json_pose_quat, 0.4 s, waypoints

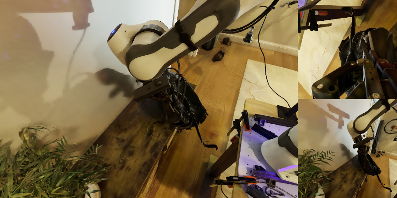R 481 29 307, -50 -23 -83, 73 40 -55, 5. Camera 369 430 782, 31 -58 -76, -88 -47 0
{"arm": {"position": [0.481, 0.029, 0.307], "rotation": [0.162, -0.493, -0.821, 0.237], "gripper": 0.005}}

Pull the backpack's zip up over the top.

{"arm": {"position": [0.487, 0.039, 0.302], "rotation": [0.175, -0.484, -0.826, 0.231], "gripper": 0.000}}
